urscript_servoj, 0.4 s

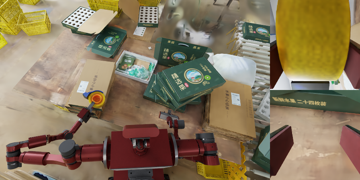R joints 101 -95 -100 -131 -20 108 17, 347 -289 135, 57 -17 -80, -32 -95 -3, 57. L joints 27 7 28 -137 85 47 -39, 382 346 332, 83 -55 3, 10 11 -99, 52. Camera -113 31 1389, 50 -2 -86, -5 -100 0
servoj([1.7692, -1.6633, -1.7498, -2.2886, -0.3489, 1.8855, 0.3025]) # right
rq_move(96) # right
servoj([0.4724, 0.1279, 0.4847, -2.3845, 1.4816, 0.8206, -0.6742]) # left
rq_move(111) # left

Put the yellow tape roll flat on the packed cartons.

servoj([1.5552, -1.5405, -1.6470, -2.3213, -0.3873, 1.7537, 0.5297]) # right
rq_move(98) # right
servoj([0.4927, -0.0455, 0.4969, -2.2443, 1.6337, 0.8657, -1.0284]) # left
rq_move(224) # left
